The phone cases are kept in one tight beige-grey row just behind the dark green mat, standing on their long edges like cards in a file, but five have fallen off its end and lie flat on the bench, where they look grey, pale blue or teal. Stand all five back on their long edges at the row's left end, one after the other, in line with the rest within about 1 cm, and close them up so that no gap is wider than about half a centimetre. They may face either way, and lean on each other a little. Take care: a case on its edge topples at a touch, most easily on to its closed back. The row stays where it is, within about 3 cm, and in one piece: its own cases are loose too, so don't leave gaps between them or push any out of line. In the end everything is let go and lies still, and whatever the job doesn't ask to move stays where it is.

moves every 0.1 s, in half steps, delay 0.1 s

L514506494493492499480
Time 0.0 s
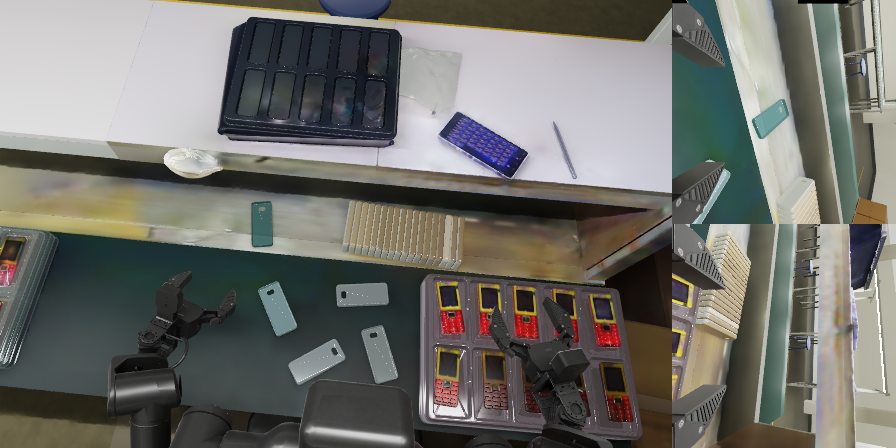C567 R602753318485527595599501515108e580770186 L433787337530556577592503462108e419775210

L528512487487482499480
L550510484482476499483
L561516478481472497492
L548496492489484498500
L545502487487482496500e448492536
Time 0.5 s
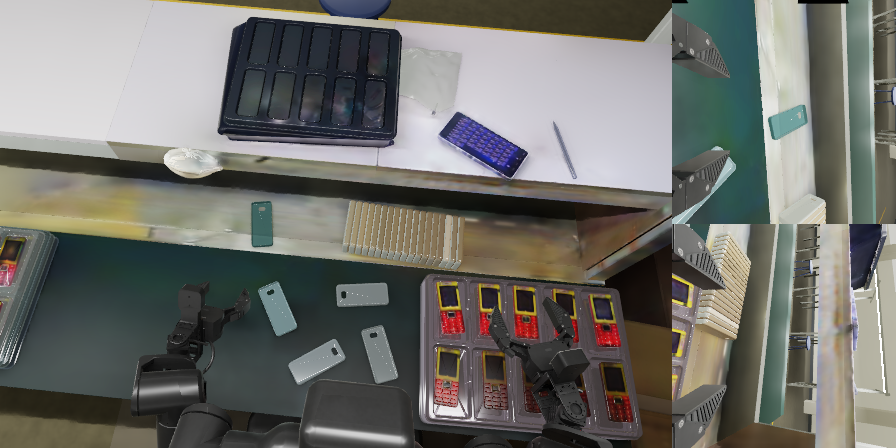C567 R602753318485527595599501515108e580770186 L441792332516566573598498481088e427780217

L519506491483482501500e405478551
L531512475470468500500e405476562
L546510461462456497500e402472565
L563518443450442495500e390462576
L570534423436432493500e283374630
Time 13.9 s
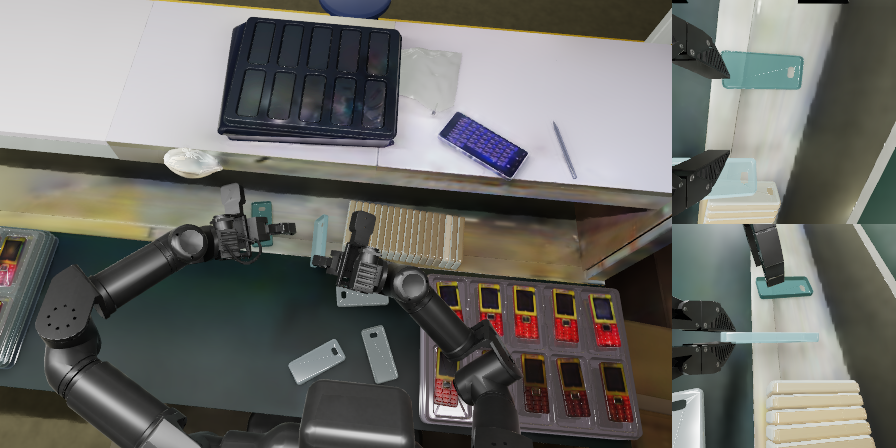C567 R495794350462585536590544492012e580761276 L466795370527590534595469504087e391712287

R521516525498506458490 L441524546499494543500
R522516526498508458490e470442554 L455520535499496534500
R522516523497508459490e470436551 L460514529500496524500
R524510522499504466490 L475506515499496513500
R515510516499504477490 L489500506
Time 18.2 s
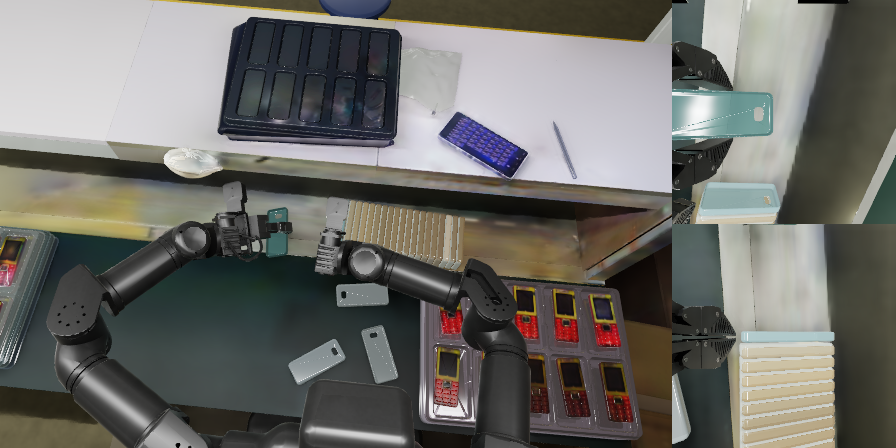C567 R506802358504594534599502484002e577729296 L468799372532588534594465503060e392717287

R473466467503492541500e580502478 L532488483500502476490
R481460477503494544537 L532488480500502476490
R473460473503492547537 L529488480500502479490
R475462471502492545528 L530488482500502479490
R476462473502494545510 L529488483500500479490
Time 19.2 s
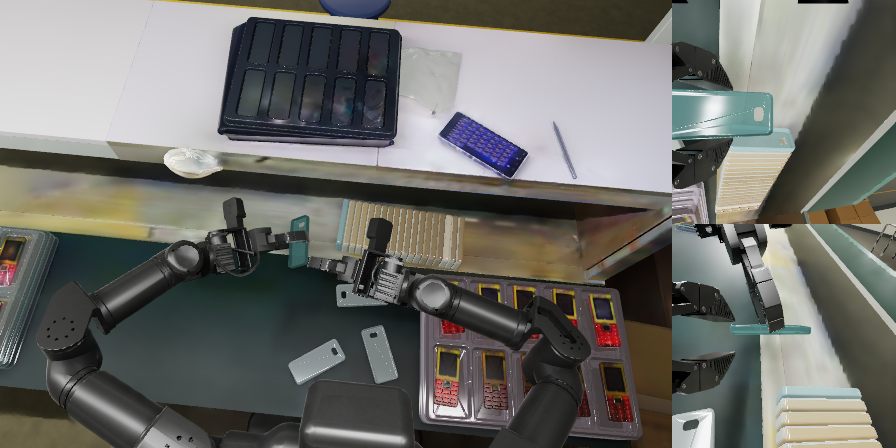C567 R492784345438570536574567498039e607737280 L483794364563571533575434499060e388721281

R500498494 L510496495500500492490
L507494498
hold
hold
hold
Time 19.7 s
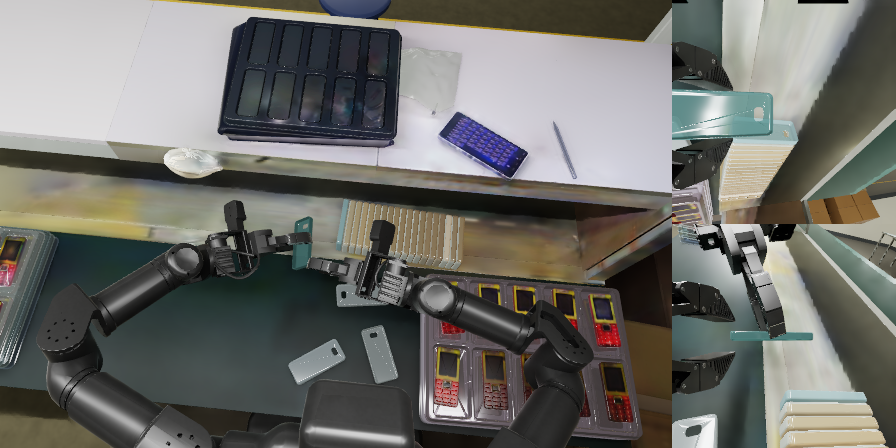C567 R492783343434566535571571499039e608738278 L485793363567567532571429499060e387722280

hold
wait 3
R486512506500500500491
R469526513500500500491
R464534513500500500493
R468534511
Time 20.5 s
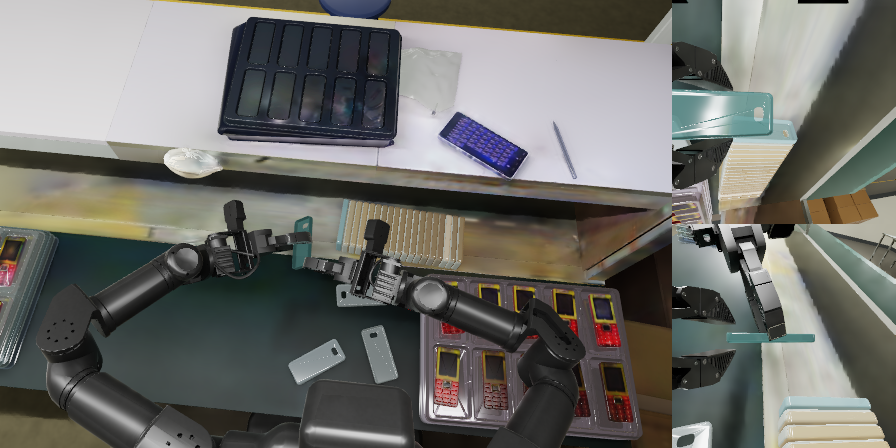C567 R488786345434566535570571499031e605739279 L485792363567567533571429499060e387722280

R482520508
R494510503
R500504503500502500469
R500504503500502500469
R500504500499500499480
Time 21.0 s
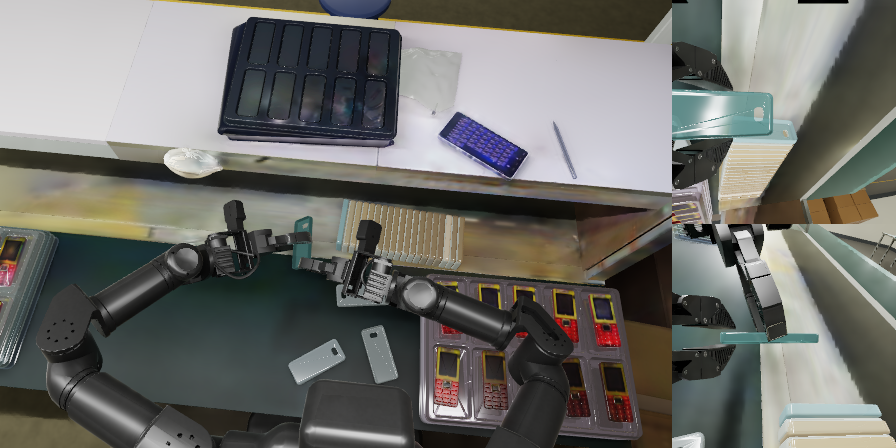C567 R485789346434566536570571499016e602741281 L485792363567567533571429499060e387722280

R499502499500500500489
R499500499500500500489 L501500499500500500525
R499500499500500500489 L500498497500500500525
L478478480501504501524
L456460462503506506511
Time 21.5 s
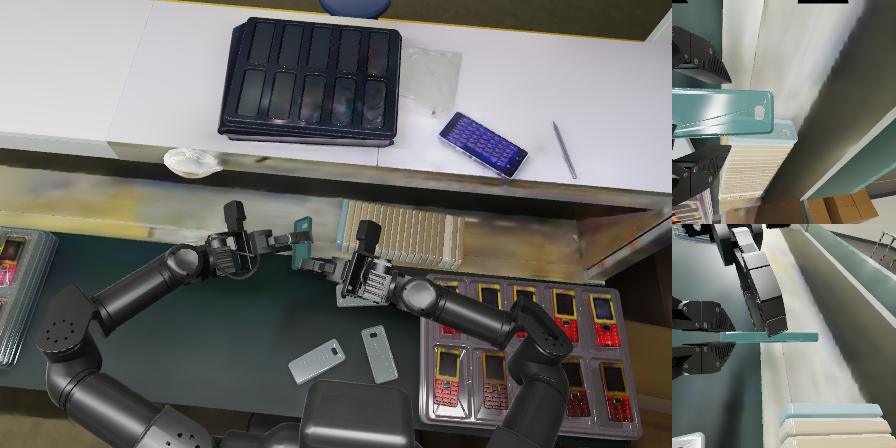C567 R485789346434566536570571498011e601741281 L484792362567567532571429498080e387722279

R507504507498502490490 L474474433512520516500
R515510514498504479490 L507500406517536523500
R521508525499504469490 L522514390515542525500
R531508540501508463490 L529520377514544526500
R524500539500508462490e449482535 L534518377514544526500
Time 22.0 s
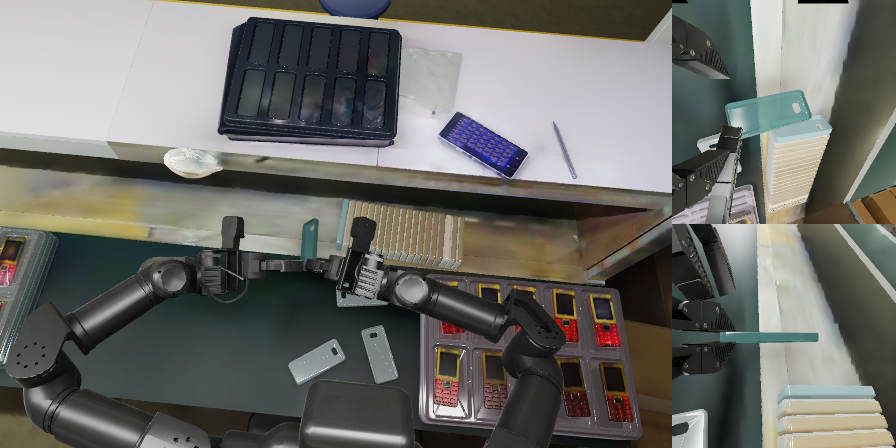C567 R489793348449578535582556494011e597739285 L481791342561575525579446472087e381718271

R527512530497508459490e439484534 L522518390515542528500
R527510533497506459490 L521516392515542528500
R530512536498506458490 L519516390518542528500e501512501
R528512534500506459490 L522516390518542528500e507516510
R528512529498506460490 L525518387515542525500
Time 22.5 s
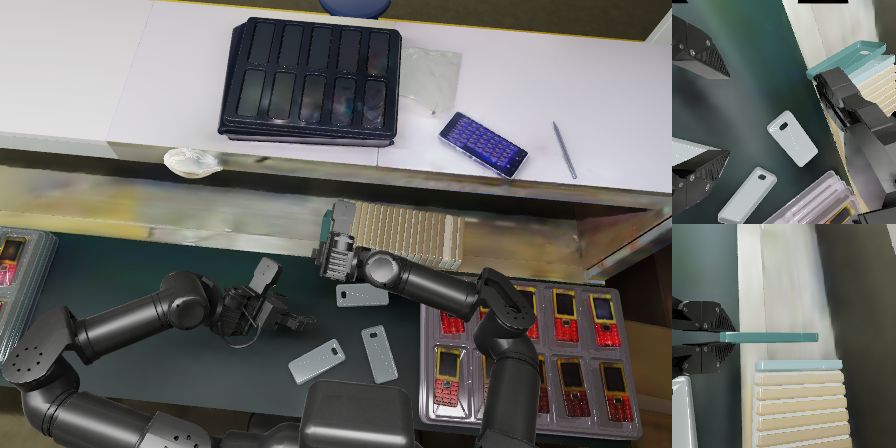C567 R497797356484592535597521488011e582733294 L485796314546587517573474436087e381719271

R522508523499506469490 L524518391515542525500
R516506521499504477490 L519518393514540526500
R509504511500502489490 L519514411511532521500
R503498506e492472509 L514510431508526515500
R503498503e499474507 L507506463503514508500
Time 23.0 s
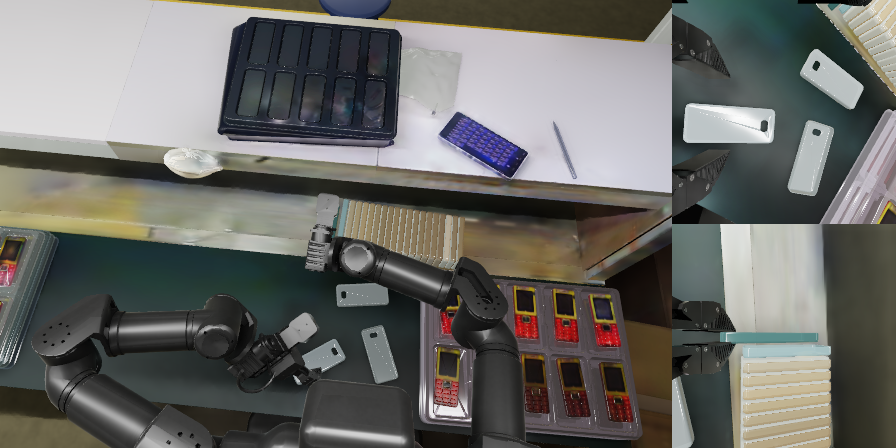C567 R501799359504594533599501484011e571728297 L490800290531593517551498414087e387723280

R506494508 L504502484e506514503
R503498506 Le498510496
R503498503
hold
hold
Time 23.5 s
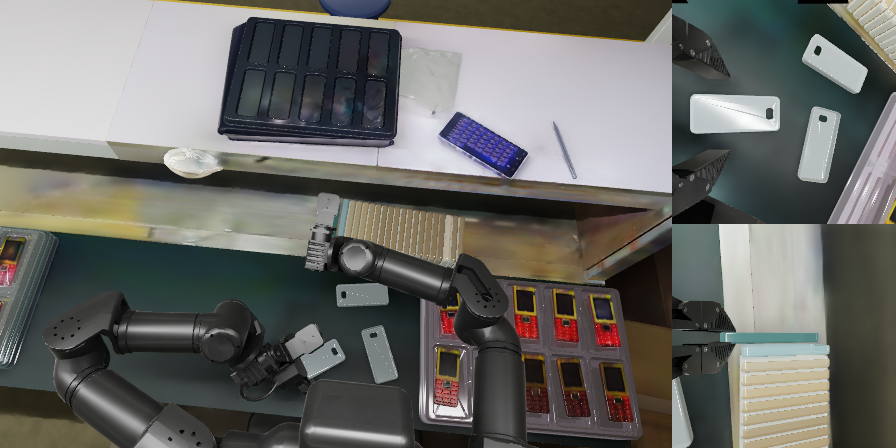C567 R501799360505594534599501484011e571726298 L490801287530594516548500412087e390725282

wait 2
R507506501 L507520504500500500493
R514512502 L516540509500498500493
R513516501 L517548505497498500494
R507516498 L513546504
R503514497e497490503 L510540504
R501512499e497486503 L510536501
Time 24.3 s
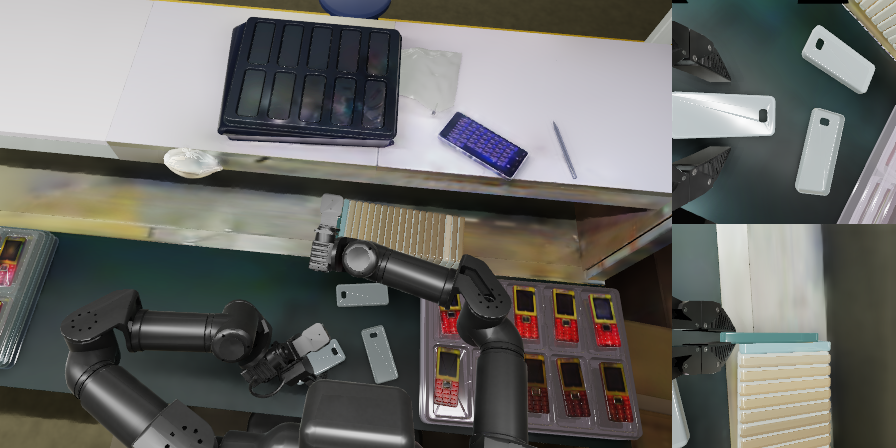C567 R503801360504594534599501484011e572726298 L494810289530594517549500413080e393730285

R504508501 L506522500
R500510500 L501508499
R500508500 L500502500500500500464
R501508499 L501502499501500499464
R503508497499500499514 L501502499501500499472
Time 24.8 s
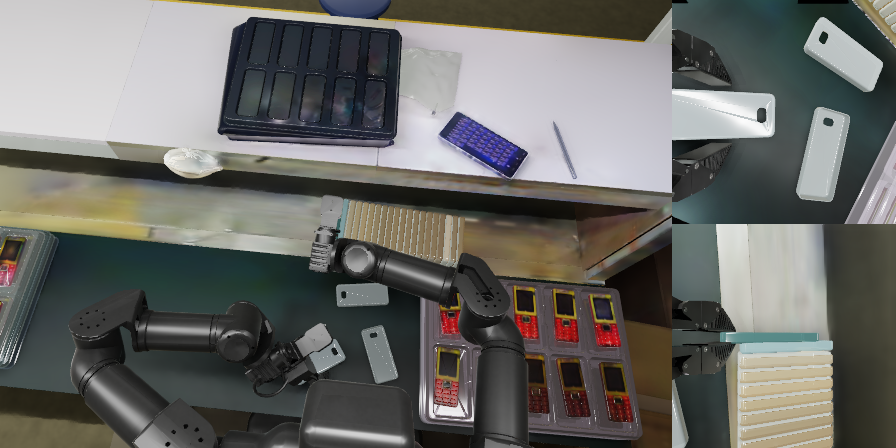C567 R503802360505594534599501484012e572724298 L495814290530594516549500413066e394732285

R503508497499500499513e497490503 L500502497500500500485
R499508483499500499509e501492501 L497482497500500500485
R495498473 L493462496500500500485
R491500465 L487446523500494494490
R493502464 L479444543498488490490
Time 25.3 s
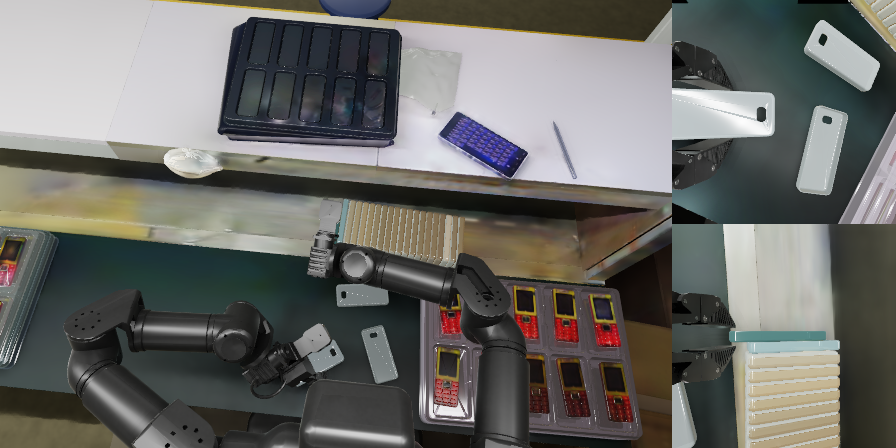C567 R503803357505594534599500484023e573724298 L494809289530594515550498413060e392730284

R493504478500500500483 L473460565497482489490
R493504490500500500483 L472476572494480486490
R499504507499500499488e490484505 L468486582494478486490e470490456
R502504518e489480506 L467486584495476485490e474494460
R508498529 L467488578494476486490
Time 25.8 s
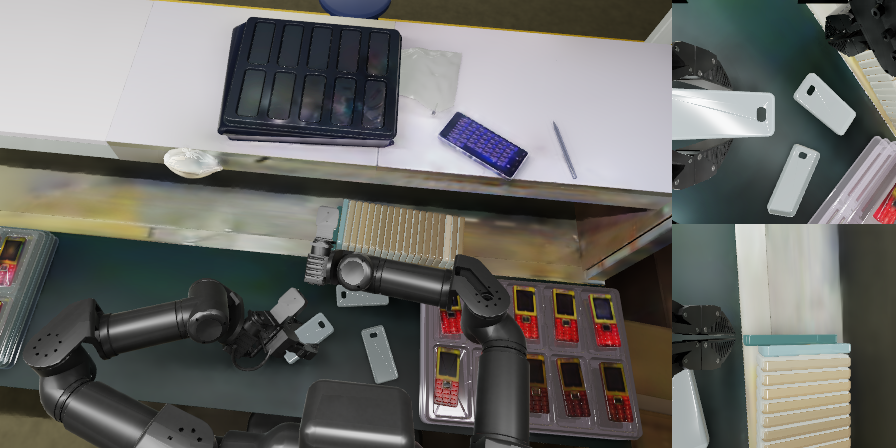C567 R501803354505594534599500484003e572724298 L488801304540591514561485423060e384723275

R505500527 L467490578494476486490
R504502525 L469488578494476486490
R505500527 L465488579494476486490
R505500515 L467488578492478485490
R502500504 L465488579492476488490
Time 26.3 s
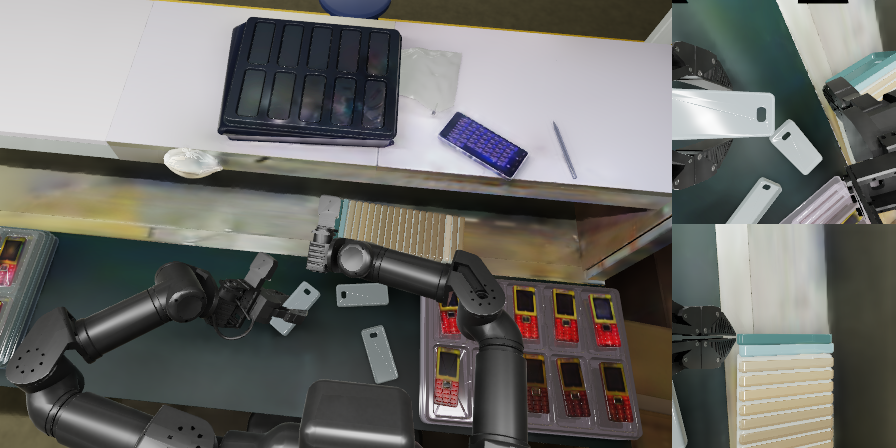C567 R503803361506594534599500484002e571721299 L480799322549586516572470438060e381721270

R492492473500500506500 L467486578492476488490
R486482450500498511500 L467486578494478486490
R478474453501494525500 L467486578494478486490
R473468467502492540500 L468486579492476485490
R476464473502494545537 L469486578492476485490
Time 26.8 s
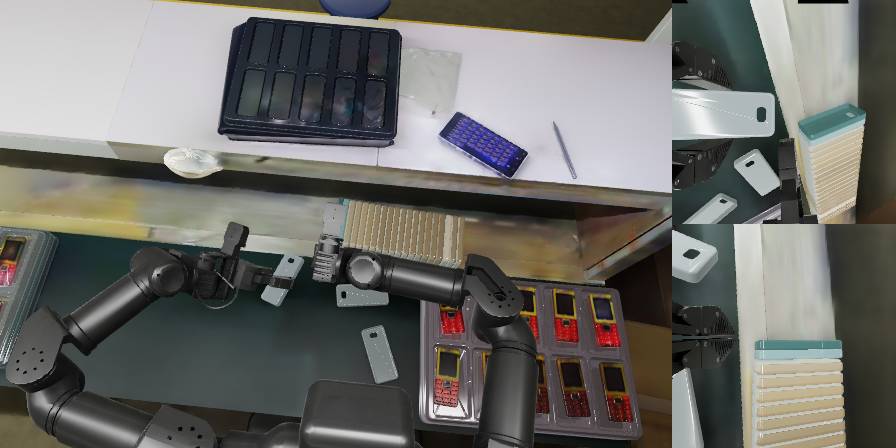C567 R499798354492593535598514487002e580722297 L472796340556580519578455457060e381721270

R475464471502494545537 L469488578492476485490
R473464470502492545528 L486488571492476485490e512520516
R476464470503492547510e570538456 L500490565491474483490e513524515
R478466471502494545500e565540453 L526496546489474482490
R477472468499494543500 L538500535491474483490
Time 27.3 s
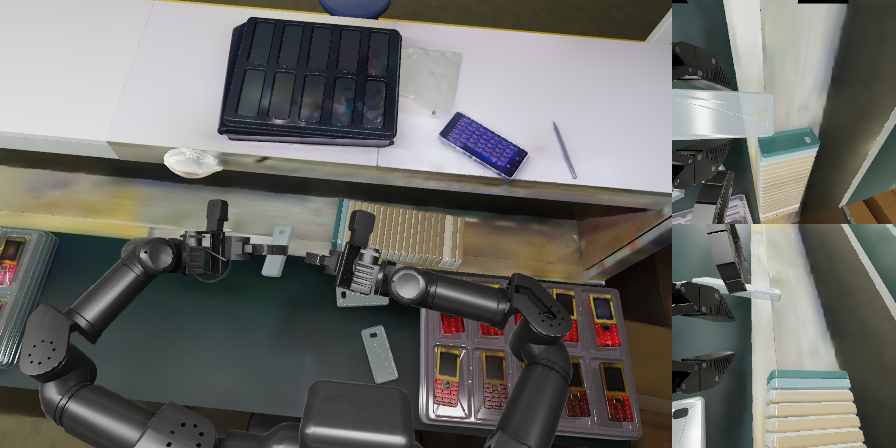C567 R492789349456581537587550494038e598727290 L470793356563574524578441476060e384724274

R482476475500494533500 L546502521492478485490
R488484481500496524500 L544504514492482488490
R494492489499498513500 L537504507493486490490
R500502494 L529502504494490492490
R498500496 L514502502498496496490
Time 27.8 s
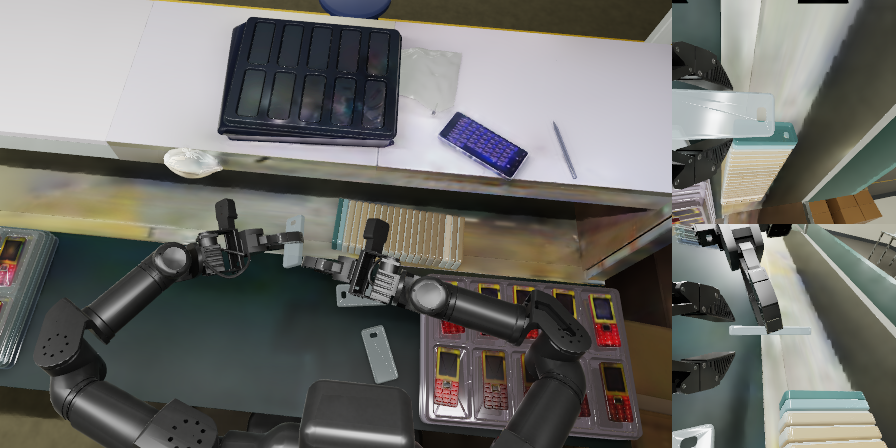C567 R489783344435567536571571498039e607732282 L480792363567567532571430498060e386729276

R497500494 L506502500
R498500496
hold
hold
hold
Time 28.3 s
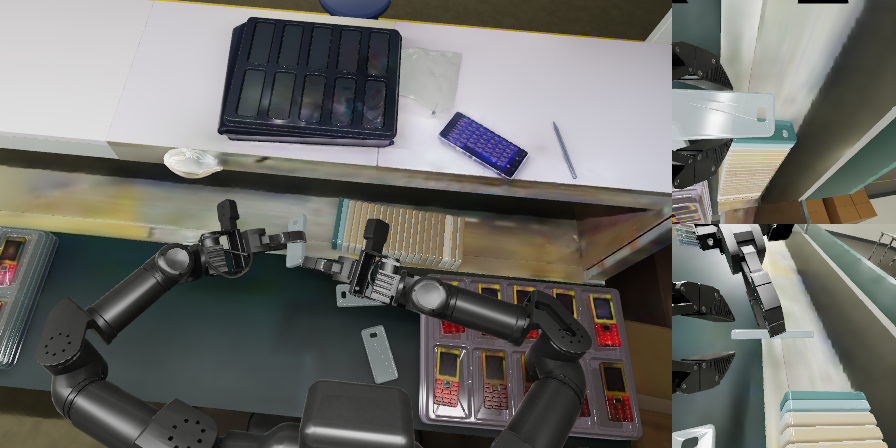C567 R488783344434566536571571498039e606732282 L481792363567566533571429499060e386729276

R485514505500500500491
R468528511500500500491
R464534513500500500493
R467532513
R481520509
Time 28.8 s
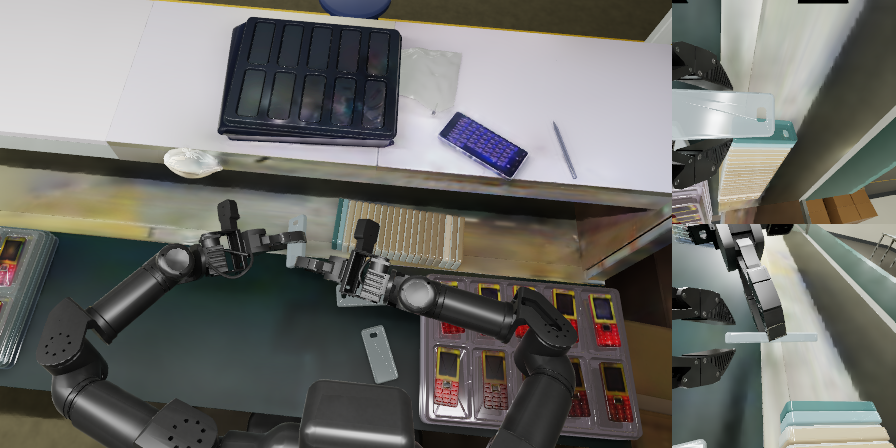C567 R483787346434566536570571499030e602734284 L481793363567566533571429499060e386729276

R494508503
R500502503500500500469
R500502503500500500469
R501502501499500499479
R499500501500500500489
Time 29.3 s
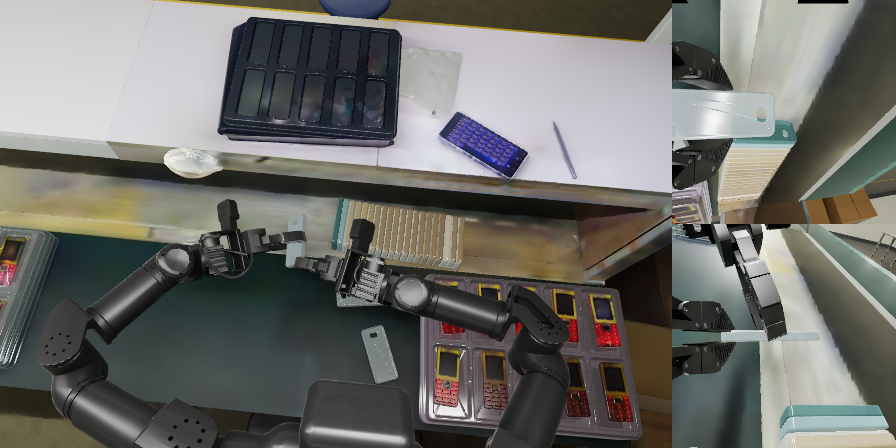C567 R481789347434566535570571498011e600735285 L481793364567566533571429499060e386729276

R499500501500500500489 L501498499500500500525
R499500501500500500489 L499498499500500500525
L475480488500500500521
L450460478500498500508
R509504505500502489490 L424452471
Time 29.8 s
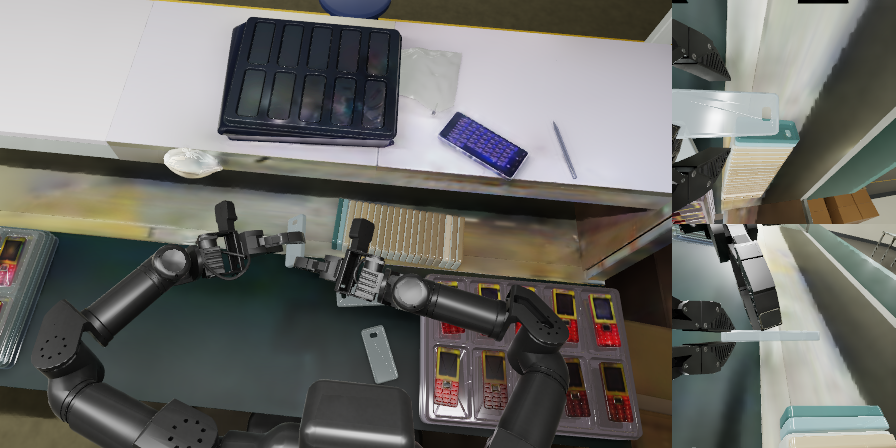C567 R481789347434566535570571498011e599735286 L478790361567566532570429499083e385727274

R516510512499502480490 L413458461
R519510520497504470490 L419470467
R528516526497506462490 L434476472
R525510529500506459490e446482529 L467488483
R530514530498508458490e439484528 L489496498
